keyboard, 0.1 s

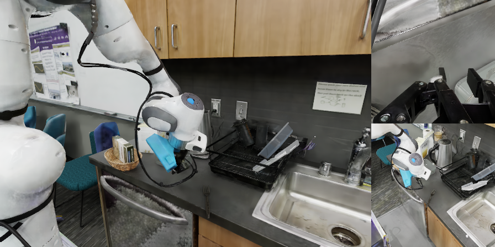R -60 403 744, -24 86 45, -55 -50 66, 36. Camera 491, 0 28 96, 100 1 0

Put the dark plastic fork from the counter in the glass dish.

> d19 f1 s14 q6 l5 x1
